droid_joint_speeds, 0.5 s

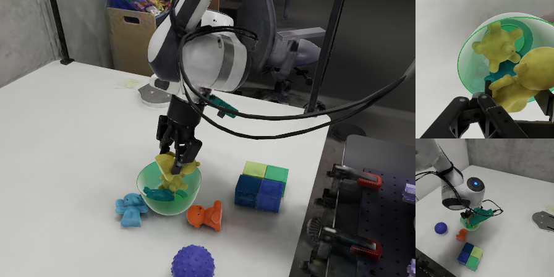R joints -15 33 12 -125 47 162 -107, 572 -10 122, 19 32 -93, -85 52 0, 54. Camera 259 519 640, 31 -75 -59, -93 -38 0

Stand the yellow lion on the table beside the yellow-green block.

[0.53, 0.10, -0.68, 0.21, -0.82, -0.52, 0.89, 0.83]
